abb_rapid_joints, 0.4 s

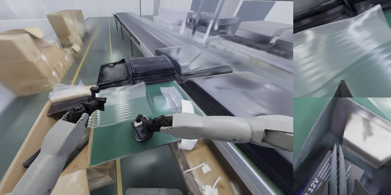R joints -65 -38 97 112 -76 -41 -17, 457 86 44, 24 53 -81, 91 -41 0, 28. L joints -4 40 4 -116 42 43 0, 602 340 180, 88 -22 -43, -24 -97 -1, 0. Torso joints -380. Base. Camera 158 58 656, 70 1 -72, 1 -100 0
T_ROB_R: MoveAbsJ [-64.5,-37.7,96.6,112.3,-75.5,-40.8,-16.7], vmax, fine, tool0;
T_ROB_R: g_MoveTo 27.6;
T_ROB_L: MoveAbsJ [-4.4,39.6,3.5,-116.1,41.6,43.0,-0.2], vmax, fine, tool0;
T_ROB_L: g_MoveTo 0.0;
Set_torso [-380.0];
Set_base [0.0,0.0,0.0];

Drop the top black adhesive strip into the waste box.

T_ROB_R: MoveAbsJ [-65.9,-38.5,92.5,115.6,-79.9,-45.2,-18.7], vmax, fine, tool0;
T_ROB_R: g_MoveTo 29.4;
Set_base [-0.2,0.0,0.0];
